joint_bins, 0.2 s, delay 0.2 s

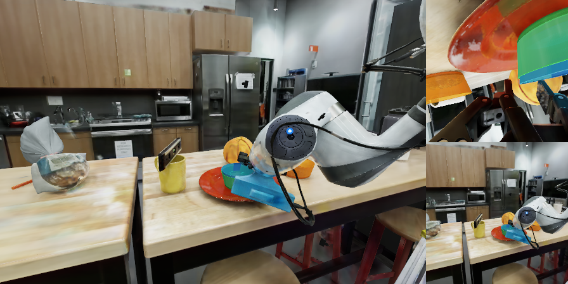R joints -19 -28 59 -155 -59 135 143, 429 124 71, 65 -58 -49, 74 62 26, 34. Camera 45 582 299, 78 -58 -24, -60 -80 -1

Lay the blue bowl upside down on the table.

129 127 127 128 129 128 127 98
